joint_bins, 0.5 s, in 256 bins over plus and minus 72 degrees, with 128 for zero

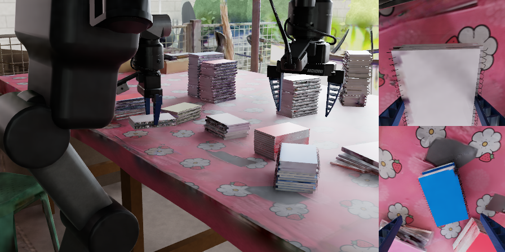R joints -88 -101 86 -106 77 -76 -89, 330 -383 181, 0 0 -100, -42 91 0, 100. L joints -84 57 -90 -130 -107 -70 10, 248 123 59, -1 0 -100, 27 96 0, 80. Camera -411 -993 411, 56 78 -28, 81 -58 0

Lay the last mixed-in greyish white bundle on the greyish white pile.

128 128 128 128 128 128 128 254 125 128 126 128 129 130 128 157
